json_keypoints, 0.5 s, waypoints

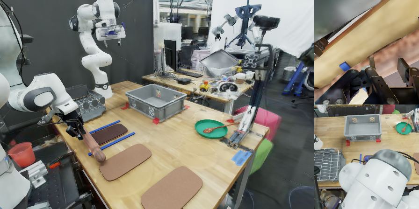R 264 255 70, 19 -5 -98, 49 87 5, 41. Camera 219 -526 546, 51 75 -43, 81 -58 -5
{"arm": {"points": [240.4, 261.3, 187.7, 248.4, 228.8, 68.4, 278.7, 282.0, 71.7]}}

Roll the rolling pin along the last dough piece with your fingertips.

{"arm": {"points": [241.5, 265.4, 171.4, 251.2, 233.2, 52.1, 281.7, 286.7, 56.2]}}
